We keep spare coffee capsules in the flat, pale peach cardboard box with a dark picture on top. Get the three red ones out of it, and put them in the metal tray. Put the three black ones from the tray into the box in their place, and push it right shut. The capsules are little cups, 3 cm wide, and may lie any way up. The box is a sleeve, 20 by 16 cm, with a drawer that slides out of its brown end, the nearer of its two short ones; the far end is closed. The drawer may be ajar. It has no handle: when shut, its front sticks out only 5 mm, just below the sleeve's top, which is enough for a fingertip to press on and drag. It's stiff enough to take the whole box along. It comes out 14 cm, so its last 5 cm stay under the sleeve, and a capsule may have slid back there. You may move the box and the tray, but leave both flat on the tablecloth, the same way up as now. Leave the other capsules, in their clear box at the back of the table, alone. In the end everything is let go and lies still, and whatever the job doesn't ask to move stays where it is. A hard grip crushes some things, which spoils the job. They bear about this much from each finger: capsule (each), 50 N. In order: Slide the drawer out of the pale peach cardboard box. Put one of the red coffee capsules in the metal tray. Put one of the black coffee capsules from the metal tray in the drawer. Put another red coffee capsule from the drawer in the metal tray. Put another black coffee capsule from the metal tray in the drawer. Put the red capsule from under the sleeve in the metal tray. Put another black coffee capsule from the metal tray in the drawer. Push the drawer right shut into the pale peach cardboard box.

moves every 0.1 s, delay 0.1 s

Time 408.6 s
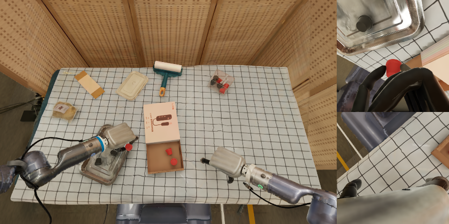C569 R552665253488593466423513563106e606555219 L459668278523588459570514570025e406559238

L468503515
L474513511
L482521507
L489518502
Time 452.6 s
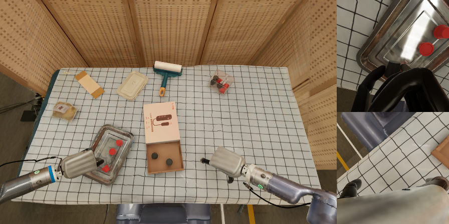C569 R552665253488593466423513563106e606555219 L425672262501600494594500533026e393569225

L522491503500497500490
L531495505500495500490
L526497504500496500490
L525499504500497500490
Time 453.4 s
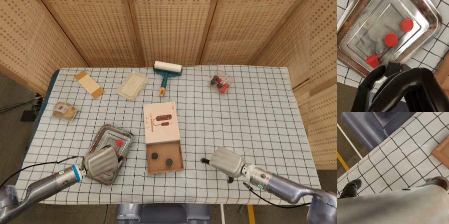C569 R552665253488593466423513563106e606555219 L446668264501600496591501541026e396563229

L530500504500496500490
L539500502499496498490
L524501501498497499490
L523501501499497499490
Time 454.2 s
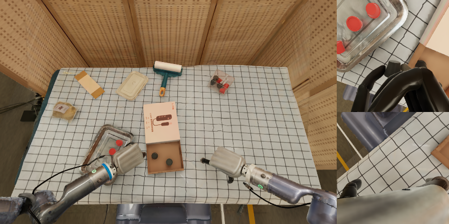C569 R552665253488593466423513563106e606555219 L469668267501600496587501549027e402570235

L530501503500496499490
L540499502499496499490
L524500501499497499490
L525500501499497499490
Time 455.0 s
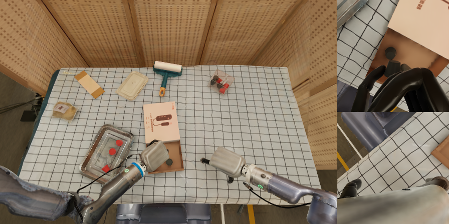C569 R552665253488593466423513563106e606555219 L492669269502600496583501556027e421579243

L522518503500495500490
L521515499500497500490
L510515499500497500490
L504517501
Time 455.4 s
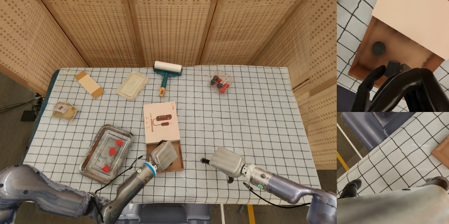C569 R552665253488593466423513563106e606555219 L499674270502600496580501561027e429586244

L502518499499498499490
L502515499
L502511498
L502509498
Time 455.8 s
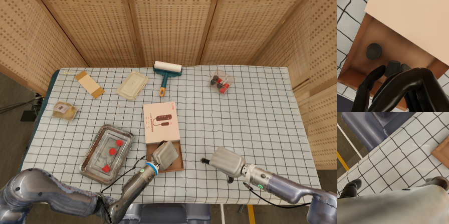C569 R552665253488593466423513563106e606555219 L500680270503600496578500563027e431591242

L501508499
L500508499
L500508499500499500490
L501508499
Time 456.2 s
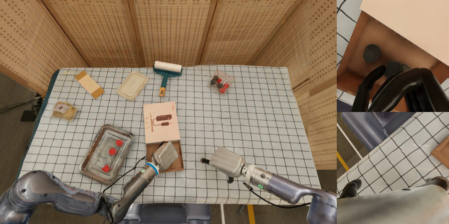C569 R552665253488593466423513563106e606555219 L500684270503600496578500563027e432593241

L501505499
L500502499500500500520
L500501499500500500520
L500501499500500500511
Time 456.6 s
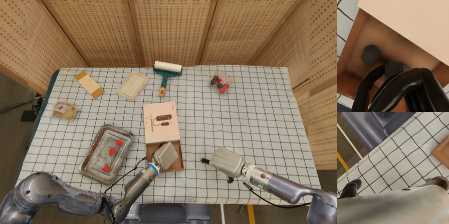C569 R552665253488593466423513563106e606555219 L500685270503600496578500563031e433594240

L500501499500500500505
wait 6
R495500498 L500490500
R490500496 L500479500
R482500493 L499472506497498498512
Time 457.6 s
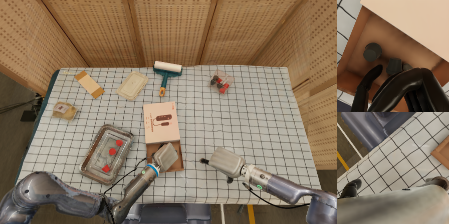C569 R551665253488594467423513562106e606555218 L500683269503600496578501563036e432593241

R478501490 L497472508494496497512
R473500488 L490478519492494496522
R471501487 L485486527491493494519
R479500491 L486492523495495497510
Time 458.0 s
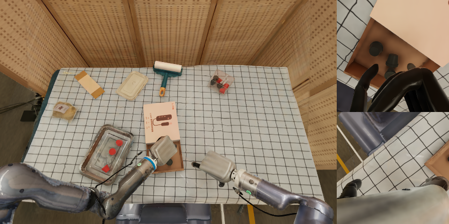C569 R542665250489594468422512562106e608558216 L498674274509599486574502567055e428583244

R482500491498502502500 L487497522495497498519
R480500492 L486499526492496496519
R476500488498502502500 L481498533493494496511
R476500488497502502500 L483499530492495496519
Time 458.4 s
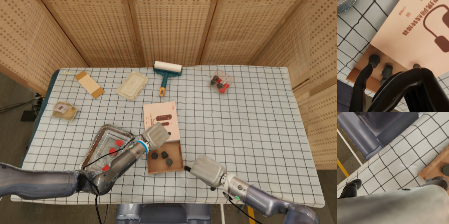C569 R534665246489594469422512562106e609564215 L492672285516596478569505572074e422577244

R475500489 L483499530492496495518
R477500491 L483498528493496496509
R478505491 L486500521494497497511
R479509491 L491500516495498498510
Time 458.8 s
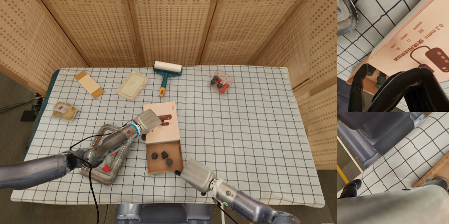C569 R525666243488594467423512562106e604567222 L485672296524592469564509576091e417577242

R481508491 L494501511496498498506
R487509494 L499502504
R491509496 L500504500
R494509497 L501504499
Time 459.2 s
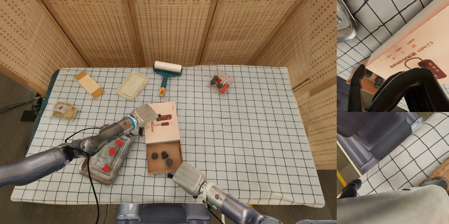C569 R519669240488593467423512562106e599572227 L482673301527590466562511577096e416579241

R494507498 L500503500
R495506498 L500503500
R496506498 L501503500
R497507499 L501503499
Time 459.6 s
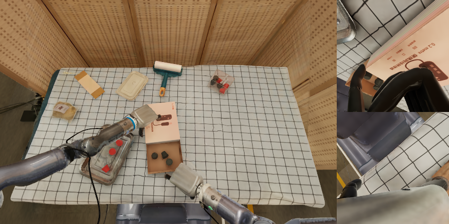C569 R517672239487593467423512563106e598576228 L482674301527590466562511577096e416581241

R498507499 L501503498
R499505499 L500504497
R499503499 L500503497
L500503497
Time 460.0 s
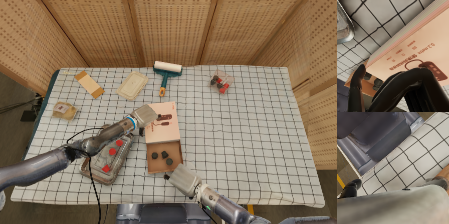C569 R516674239487593466423512562106e597578228 L482674301527590466562510578096e416582240

L500503497
L500503497
L500503497
L500503497
L500503497
L500503497
L500503497
L500503497
L500503497
L500503497
L500503497
R500509501 L500502497
R500519502 L500502497
R499515504 L500502497
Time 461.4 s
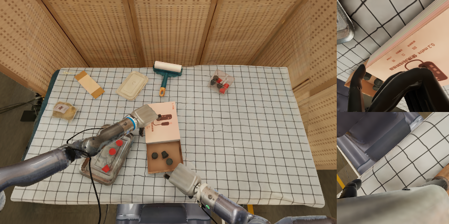C569 R516677239487593467423512563106e596580228 L482675301527590467562510578096e416582240

R498508507 L500502497
R497502513 L500502497
R497499516 L500502497
R496498523 L500502497
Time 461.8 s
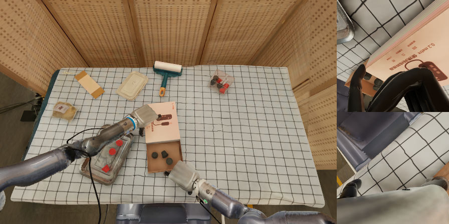C569 R516681242487593466423513563106e595582228 L482675301527590467562510578096e416582240

R497498529 L500502497
R497498530 L500502497
R497498529 L500502497
R497498530 L500502497
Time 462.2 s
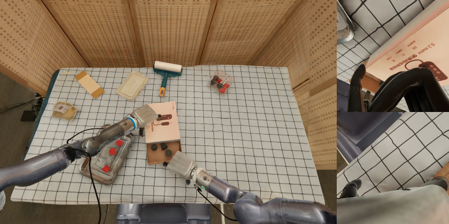C569 R514681252487593465423513563106e593581231 L482675301527590467562510578096e416582240

R497498530 L500502497
R496498529 L500502497
R496498527 L500502497
R497498518 L500502497
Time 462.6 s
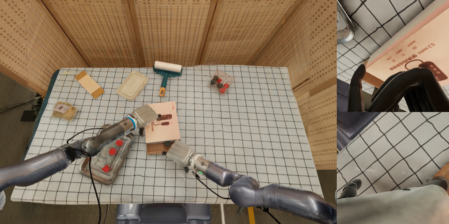C569 R513680263487593466423513563106e591581232 L482674301527590467562510578096e416582240

R498499515 L500502497
R497499515 L500502497
R498499515 L500502497
R499499509 L500502497
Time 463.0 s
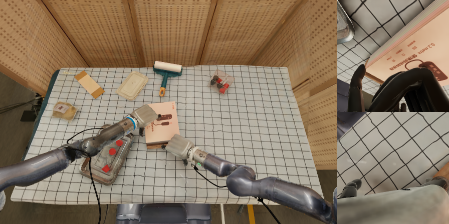C569 R513680269488593466423513562106e591583232 L482675301527590467562510578096e416582240

R499498507 L500502497
R498498508 L500502497
R498499509 L500502497
R498499509 L500502497
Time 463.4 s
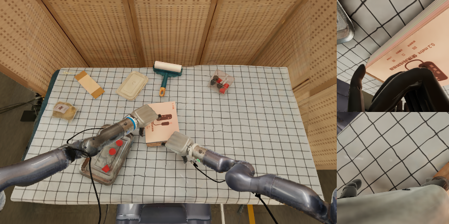C569 R512680272488593466423513562106e591586231 L482675301527590467562510578096e416582240

R499498508 L500502497
R499498508 L500502497
R499499507 L500502497
R499498506 L500502497
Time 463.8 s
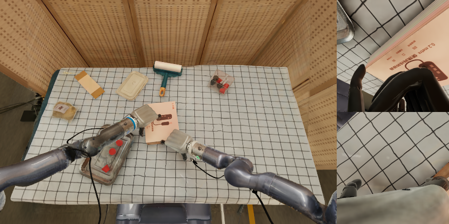C569 R512680274488593465423513562106e591589229 L482674301527590467562510578096e416582240

R500498505e499496503 L500502497
R501498505 L500502496
R500498504 L500502497
R501498505 L500502497
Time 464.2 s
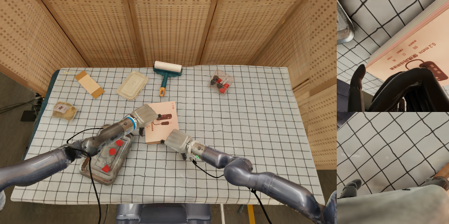C569 R512681274488593465423513562106e591590229 L482675301527590467562510578097e416582240

R501498505 L501502497
R501498504 L501502497
R500498503 L501502496
R500498503 L501502496
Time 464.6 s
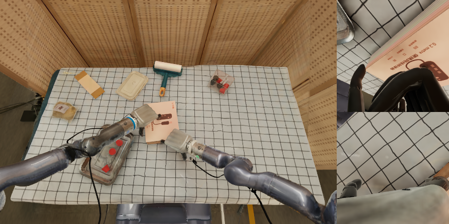C569 R512681275488593466423513562106e591589229 L482674301527590467562510578097e416582240

R500498503 L501502496
R500498503 L501502496
R500498502 L501502496
R500498502 L501502496
R499498502 L501502496
R499499502 L501502496
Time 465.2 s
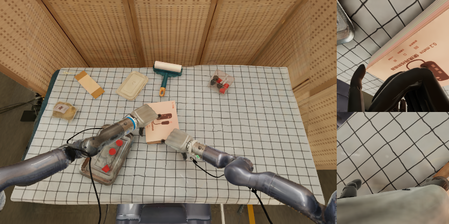C569 R512680275488593466423513562106e591589229 L482675301527590467562510578097e416582240

R499499501 L501502496
R499499501 L501502497
R499499501 L501502497
R499499501 L501502496
L501502496
L501502497
L501502497
L501502496
R500494494 L500492496
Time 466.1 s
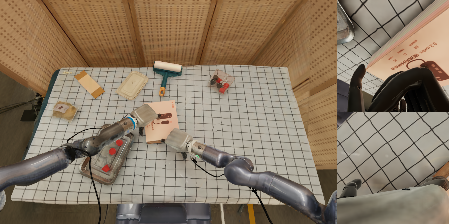C569 R512680275488593466423513562106e591588230 L482675301527590467562510578097e415581240

R501489486 L500483496
R504478483 L493473496
R507471480497498498500 L485466498503498500500
R514472485 L481472496502498500500
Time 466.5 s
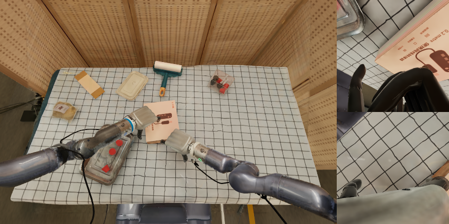C569 R512672273486594468423510564106e592577233 L481669296526589463564513576098e413574241

R520482484498499498500 L482479497
R520489483497499498500 L485485498
R516492485497499498500 L489486500503499499500
R513495486497499499500 L491487502503499499500
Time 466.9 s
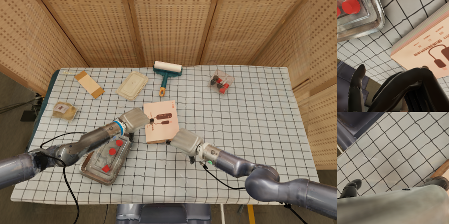C569 R518662270486594469424510564106e596566231 L475663291526589463563513576098e407566239

R511497486497498499500 L492489503
R510499487497498498500 L494490504
R509501487497499498500 L496491505
R508502487497499499500 L496491506
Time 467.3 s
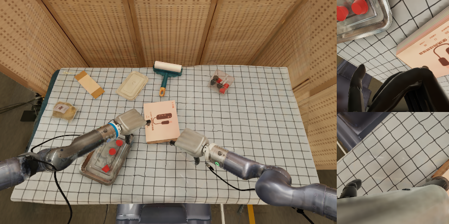C569 R521658269487594469423510564106e600564227 L472661289526589464563512576098e404564236

R508502487497499499500 L496491505
R507501488497499499500 L496491505
R506502488497499499500 L497491505
R505504488497498499500 L498492506
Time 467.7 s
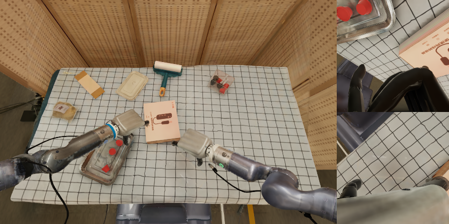C569 R523656269486594469424510564106e602563225 L471659288526589464563512576098e403563235

R503506488497498498500 L499494507
R502506489497499499500e498498502 L500495508
R501506490497499499500 L500494508
R503507491498498498500 L500494508
